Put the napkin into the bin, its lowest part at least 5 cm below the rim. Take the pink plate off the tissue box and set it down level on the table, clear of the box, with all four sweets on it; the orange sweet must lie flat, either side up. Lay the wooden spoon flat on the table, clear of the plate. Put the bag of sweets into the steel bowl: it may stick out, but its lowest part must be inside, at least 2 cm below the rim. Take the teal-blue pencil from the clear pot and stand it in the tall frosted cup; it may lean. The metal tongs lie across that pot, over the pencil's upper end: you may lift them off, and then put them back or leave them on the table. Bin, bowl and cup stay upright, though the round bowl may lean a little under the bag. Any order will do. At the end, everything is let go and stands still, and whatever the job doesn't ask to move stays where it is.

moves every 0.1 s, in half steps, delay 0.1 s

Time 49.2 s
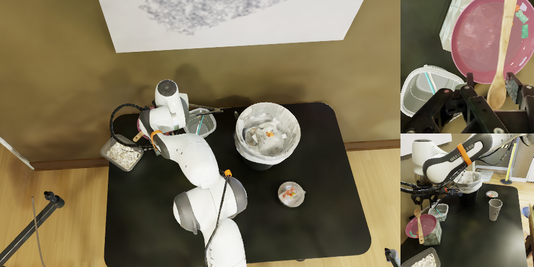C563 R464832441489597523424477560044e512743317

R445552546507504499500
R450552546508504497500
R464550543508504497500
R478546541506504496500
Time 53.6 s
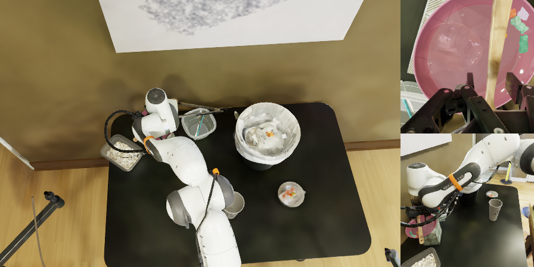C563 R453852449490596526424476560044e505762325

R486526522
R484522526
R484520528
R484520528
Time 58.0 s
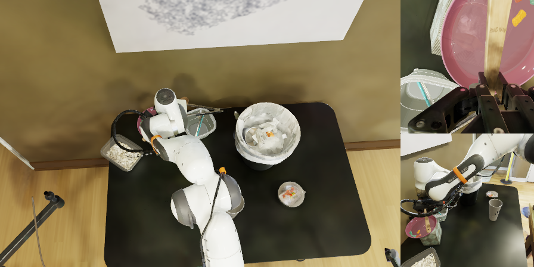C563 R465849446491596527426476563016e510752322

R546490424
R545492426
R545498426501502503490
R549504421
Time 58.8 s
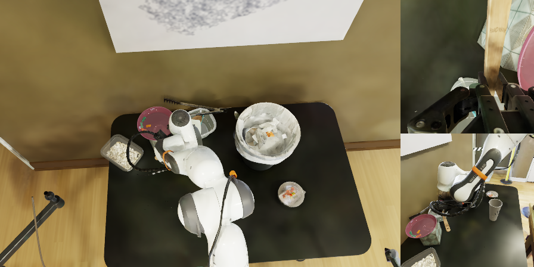C563 R480856426493596525428477566016e516736313

R529510454
R530508452503504503490
R534508451503504503490
R539512445505506504490
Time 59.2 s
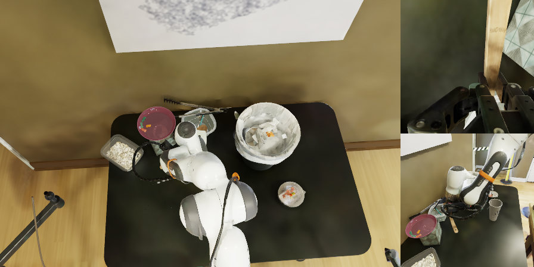C563 R486863417493597525429478567016e518733310

R529504458505504504490
R532504457503504503490
R534506456503504503490
R539510449506506502490
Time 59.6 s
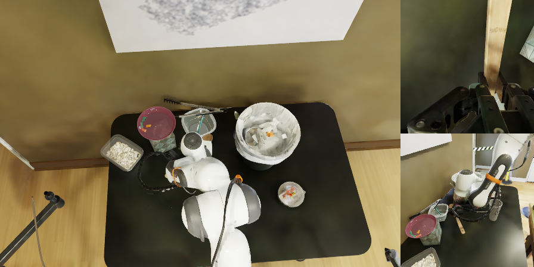C563 R492868408494597525430478568016e520731308

R531502463506504502490
R532506461506504502490
R534508460506504502490
R541514456506504502490
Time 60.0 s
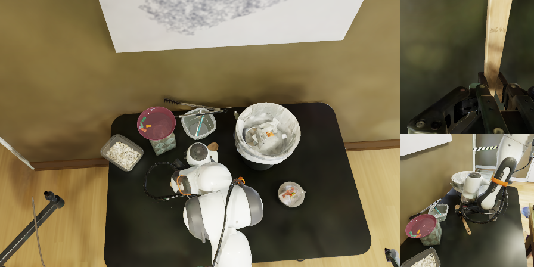C563 R498873399494597525432478570016e521730307

R531506470504504502490
R527520479
R520532489506504502490
R518542495506504502490
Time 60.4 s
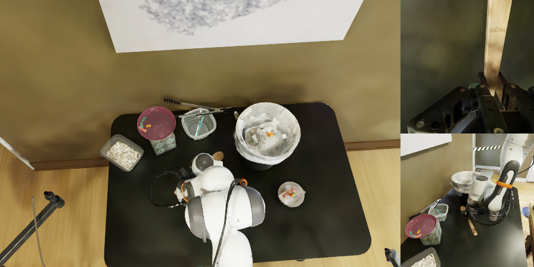C563 R504879391495597525434478571016e522730307

R512544503506504502490
R507544514506504502490
R500540524506502501490
R498534530
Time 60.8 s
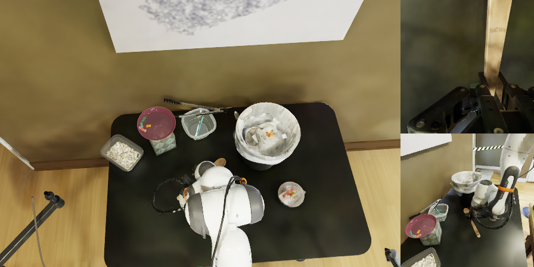C563 R507886386495597525435478572016e522733310

R497528533
R492520538
R491516542
R492514544
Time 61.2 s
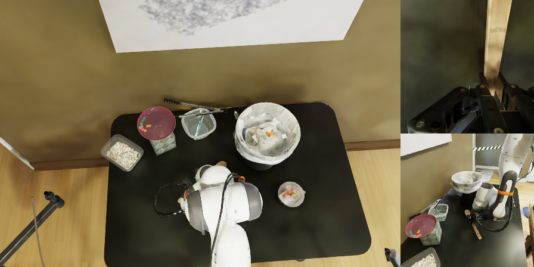C563 R507891385495597525435478573016e521736313

R492516544
R492518544
R492514544
R492510544
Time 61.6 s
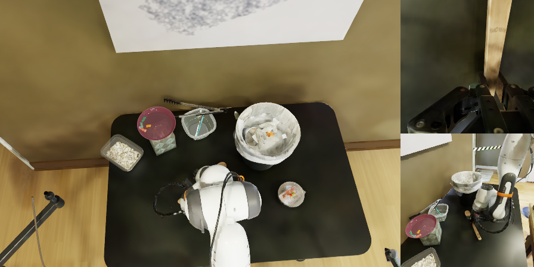C563 R507893385495597525435477573016e521738315

R492504544
R492500544
R492498544
R493496543
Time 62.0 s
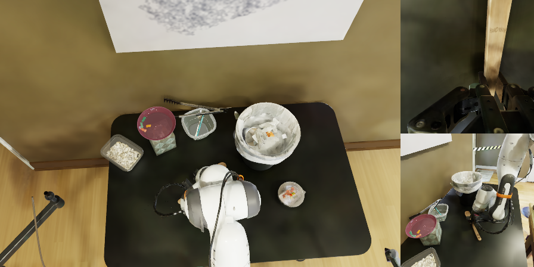C563 R507894385495597525435477573016e521739316

R493498536
R496502524
R499504513
R501502503500500500514
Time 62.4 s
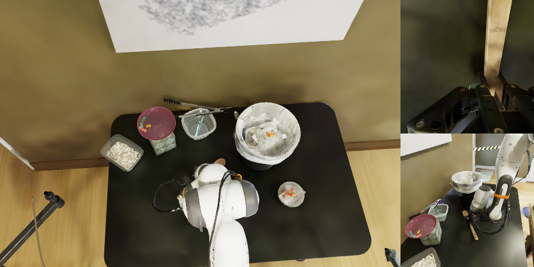C563 R506894390495596528435475572016e520740316

hold
R502498496498502499509
R502496496
R500496496500500500495
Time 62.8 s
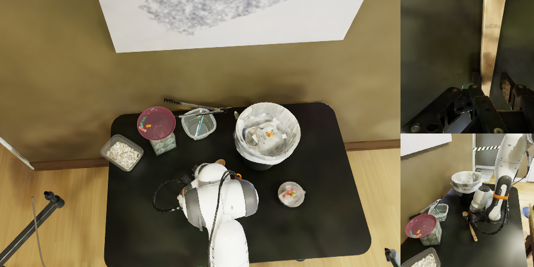C563 R506894391495596528435476572027e520741317

R499496497
R500496496
R500496496
R500496496
R500496496
R500496496
R500496496
R500496496499500502505
R500496496499500502505
R500496496
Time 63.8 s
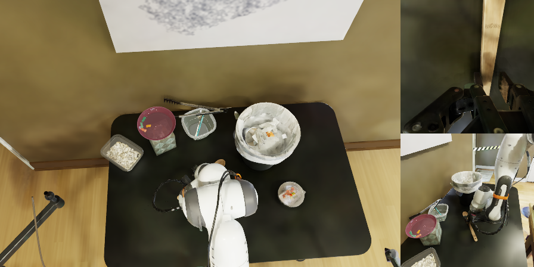C563 R506894391495596528435476572028e519741317

R500496496
hold
hold
hold
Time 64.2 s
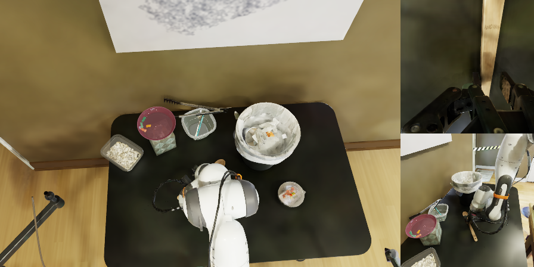C563 R506894390495596528436475573030e520740317

hold
hold
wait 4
R501470494
R502438486
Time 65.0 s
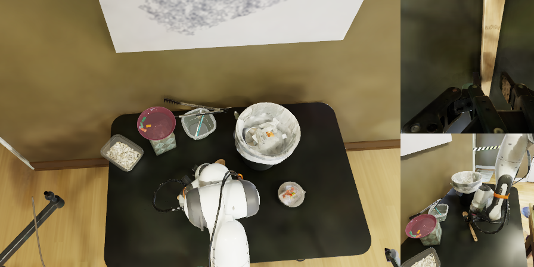C563 R506893390494596528435475572030e521739316

R499396493495490502500
R496366500492480503500
R487360536491470507500
R484368567492466508500
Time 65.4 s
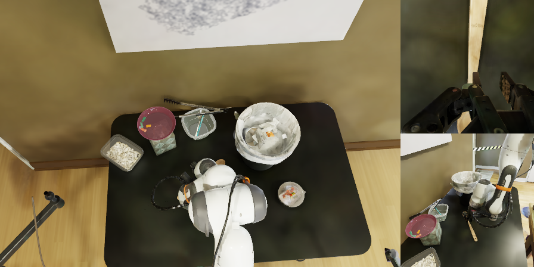C563 R504881391491596526432475569030e526732310

R476390596493464510500
R463412617493464510500
R451428629494464515500
R441436636495464517500
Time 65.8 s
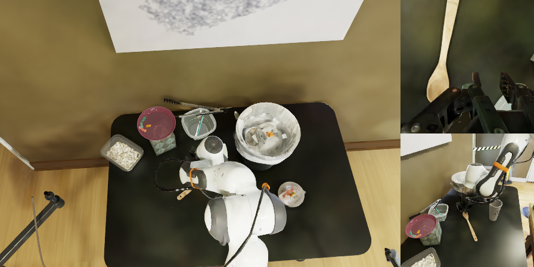C563 R503862402484597521420475555030e536726304

R436442644495464522500
R434446648494466524500
R438458639496470524500
R443470628496472524500
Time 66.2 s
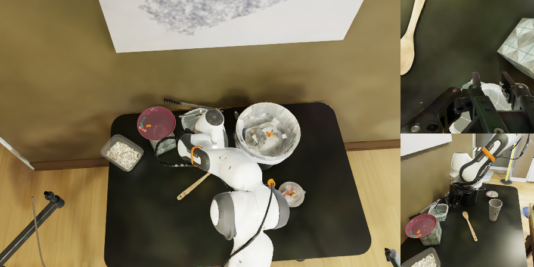C563 R496849419476596515412472539030e539731308

R445478618497474523500
R455494589496482520500
R449504587498480521500
R445512583498478521500
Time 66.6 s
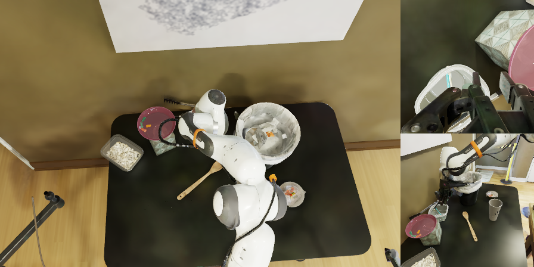C563 R491842432468594511410466527030e541740316

R440516583498478521500
R443518576498482519500
R451532559499486517500
R457542545500490515500
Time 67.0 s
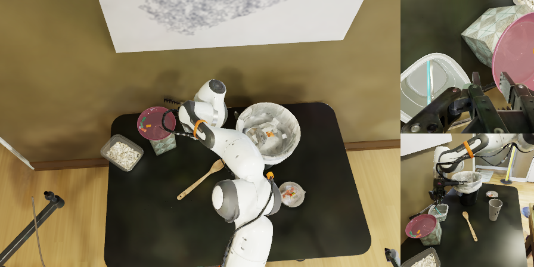C563 R486841440461592507410461516030e540750323

R464546532499492513500
R467544525498494510500
R472538520498494510500
R472534519499496508500
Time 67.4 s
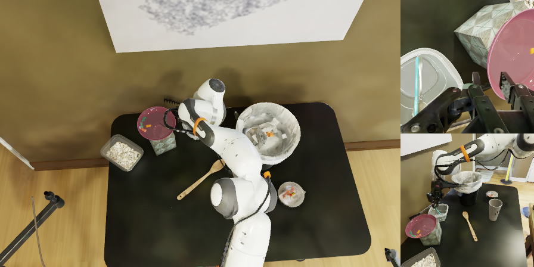C563 R483845443458590506410457511030e539756326

R473534517499496508500
R474534515499496508500
R477532514497496507500
R481528514498498506500
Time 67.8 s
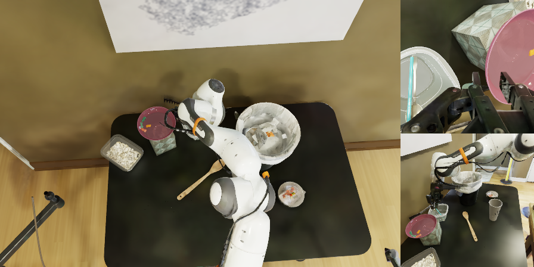C563 R481847444456590505411456508030e538759328

R484524513498500506500
R484522513
R484522511
R485522509
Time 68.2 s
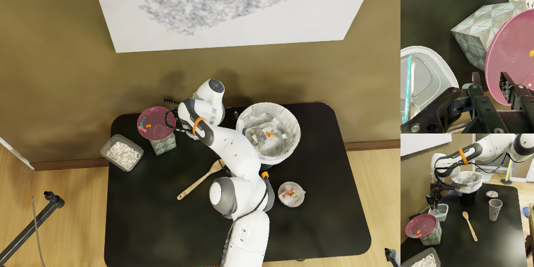C563 R480848444455589504411455507030e538761328

R487518510
R493512510
R501504509
R504498506
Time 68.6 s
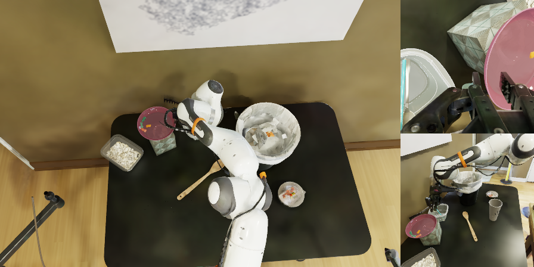C563 R478851445454588503412453508030e537764329

R506494502
R503494499
R502498496
R502500496
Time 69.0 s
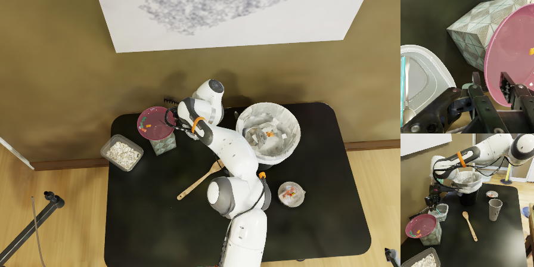C563 R478851446453588504412453509030e537765330

R502500494
R502500494
R502498496
R502498496
R502498496
R502498496
R502498496
R502498496
R500498496
R500500496
R500500496
R500502496
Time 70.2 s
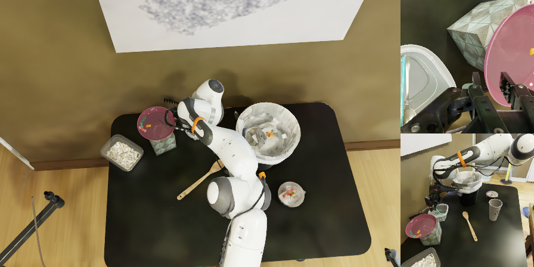C563 R479851446454588504412453508030e536765330

hold
hold
hold
hold
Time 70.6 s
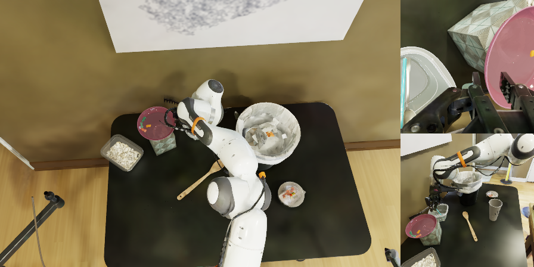C563 R479851445454589503412454508030e536764330

hold
R493516501
R485530500
R482538501
R478542506
R477540512
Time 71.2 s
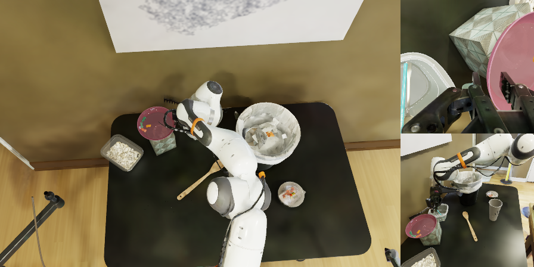C563 R478853443454589502411455508030e536764330

R478538517
R481530518503504503500
R482528521503504503500
R482526521505504504500
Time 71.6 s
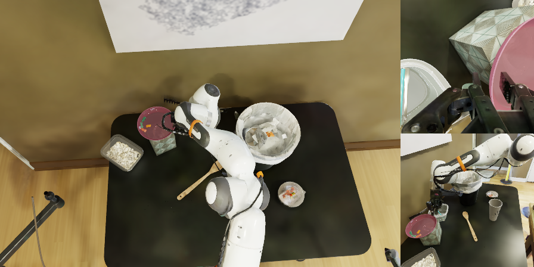C563 R476858442455589501411455508030e535766330

R483524523506504502500
R483522523506504502500
R483522523506504502500
R485518524504504502500
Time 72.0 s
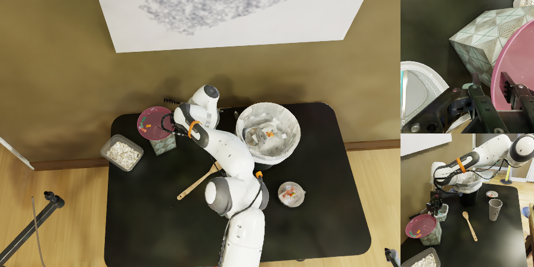C563 R475859442455589501411455508030e535767330

R486516522
R488514523503504503500
R490512524505504504500
R490512524505504504491
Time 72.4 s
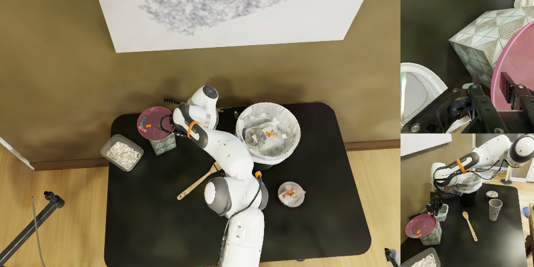C563 R475860442455589501411455508030e534767331

R490512524505504504491
R491510522503504503489
R491506520503502503495
R494500515502502501492
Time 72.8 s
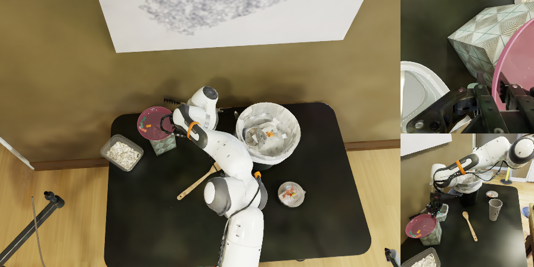C563 R474862444454589503412454509018e534769331

R496498509
R498496504500500500494
hold
R502498496500500500494
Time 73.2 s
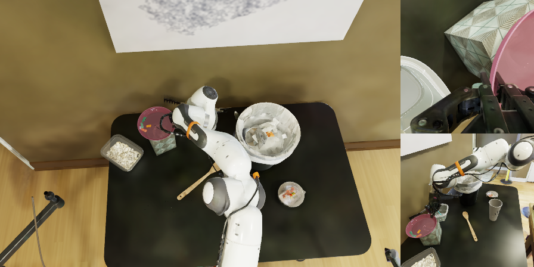C563 R473862446453588504412453509009e533771332

R502500494
R502500494498500499493
R502502494498500499495
R502500494498500499495
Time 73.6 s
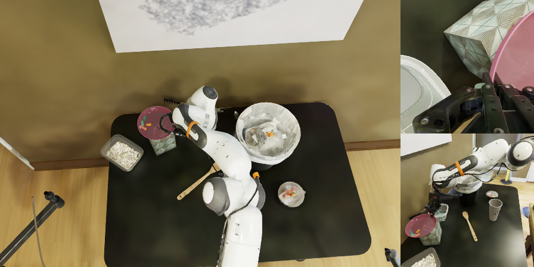C563 R473862446453588504412453509005e533771332

R502500494498500499495
R502500494
R502500494
R502500494
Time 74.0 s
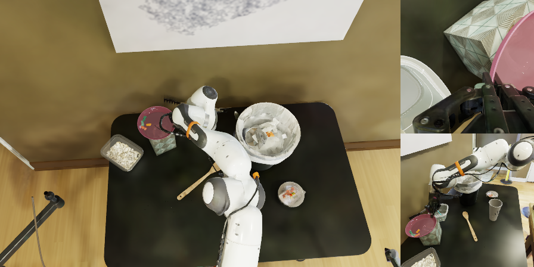C563 R473862446453588504412453509005e533771332

R502500494
R502500494
R502500494
R502500494
R502500496
R500500496
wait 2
R501472498
R501444498
R496424479501498498495
R491410459501496498495
R486436431501494498495
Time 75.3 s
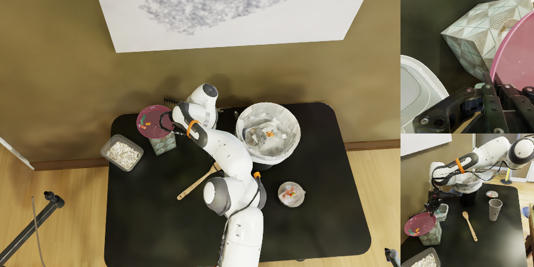C563 R472856445453588503412453509005e534768331

R485466409499492497495
R484494400501494498495
R489504419
R489508419504496500495
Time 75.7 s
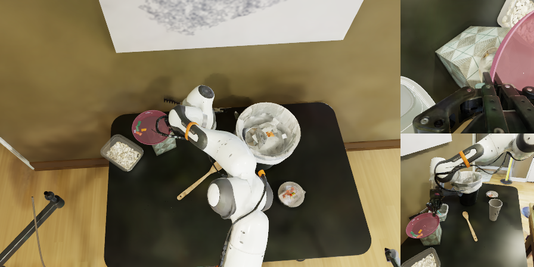C563 R469851433454589499411454505005e537757326

R487506418506496502495
R483504412506494502495
R487498429507496503495
R487496429508496501495
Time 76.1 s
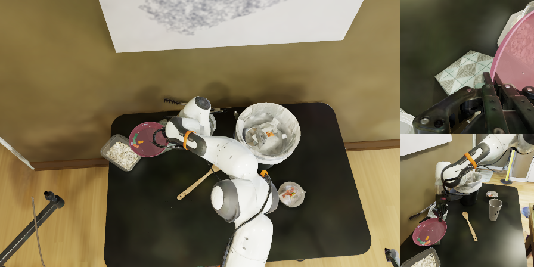C563 R466856419455589496411455503005e539749322

R486496426508494501495
R484498421508494501495
R486494437508494501495
R486496435510496502495
